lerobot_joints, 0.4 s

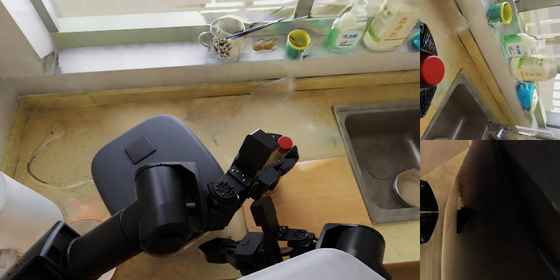R joints 9 -27 20 -134 -53 66 4, 266 42 62, 22 79 -58, 63 -57 -53, 0. L joints -38 23 -52 -125 63 50 35, 442 -158 240, 62 -69 -37, -75 -67 0, 30. Camera 149 34 821, 48 -4 -88, -8 -100 0
{"right_j1.pos": 8.9, "right_j2.pos": -26.9, "right_j3.pos": 19.8, "right_j4.pos": -134.1, "right_j5.pos": -52.8, "right_j6.pos": 65.5, "right_j7.pos": 3.8, "right_grip.pos": 0, "left_j1.pos": -38.4, "left_j2.pos": 22.6, "left_j3.pos": -52.3, "left_j4.pos": -124.7, "left_j5.pos": 62.6, "left_j6.pos": 50.0, "left_j7.pos": 34.8, "left_grip.pos": 33}

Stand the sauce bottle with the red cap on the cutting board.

{"right_j1.pos": 8.9, "right_j2.pos": -26.9, "right_j3.pos": 19.8, "right_j4.pos": -134.1, "right_j5.pos": -52.8, "right_j6.pos": 65.5, "right_j7.pos": 3.8, "right_grip.pos": 0, "left_j1.pos": -38.1, "left_j2.pos": 22.7, "left_j3.pos": -52.4, "left_j4.pos": -124.6, "left_j5.pos": 62.6, "left_j6.pos": 49.6, "left_j7.pos": 34.7, "left_grip.pos": 72}
